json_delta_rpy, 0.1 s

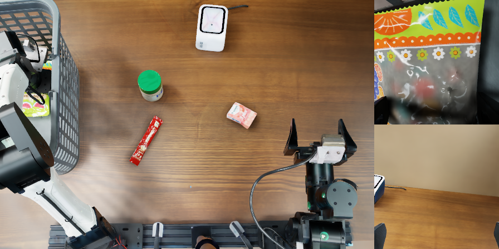R 244 -272 200, 100 -8 1, -8 -98 17, 101. L 428 467 57, 29 25 -92, -5 -96 -28, 74. Camera 30 29 904, 30 0 -95, -2 -100 -1

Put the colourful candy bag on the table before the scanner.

{"left": {"position": {"x": 0.0, "y": -0.4, "z": -0.2}, "rotation": {"roll": 0.1, "pitch": -0.1, "yaw": -0.1}, "grip": 0.62}}
